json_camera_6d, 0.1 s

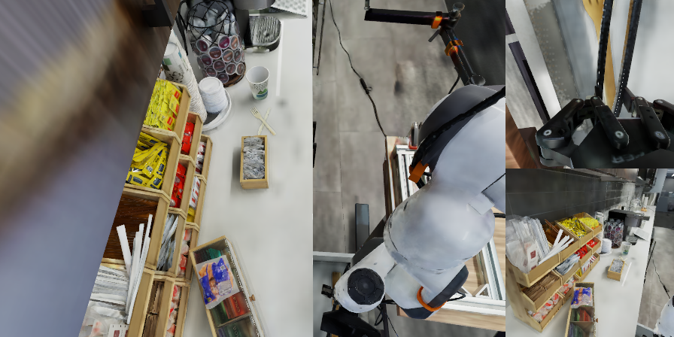R 269 392 896, 13 47 87, -94 -22 26, 37. Camera 932, -12 -45 -88
{"arm": {"position": [0.269, 0.392, 0.896], "rotation": [-0.309, 0.858, -0.410, -0.942, -0.216, 0.257], "gripper": 0.037}}

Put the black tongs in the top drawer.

{"arm": {"position": [0.261, 0.402, 0.928], "rotation": [-0.306, 0.861, -0.407, -0.944, -0.220, 0.245], "gripper": 0.000}}
